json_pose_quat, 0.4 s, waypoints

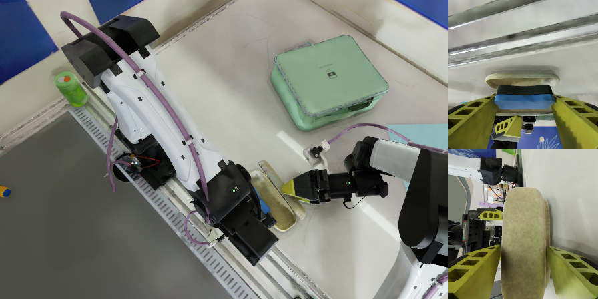R 159 -22 54, -69 66 -29, 33 -7 -94, 62. L 80 10 71, 49 -9 -87, 19 98 1, 70. Camera -89 -55 692, 31 30 -90, 71 -70 1
{"right": {"position": [0.159, -0.022, 0.054], "rotation": [0.566, -0.708, -0.379, 0.186], "gripper": 0.062}, "left": {"position": [0.080, 0.010, 0.071], "rotation": [0.257, 0.094, 0.962, -0.020], "gripper": 0.070}}

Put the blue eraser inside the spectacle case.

{"right": {"position": [0.158, -0.023, 0.051], "rotation": [0.561, -0.708, -0.388, 0.184], "gripper": 0.058}, "left": {"position": [0.115, -0.001, 0.043], "rotation": [0.257, 0.097, 0.962, -0.018], "gripper": 0.065}}
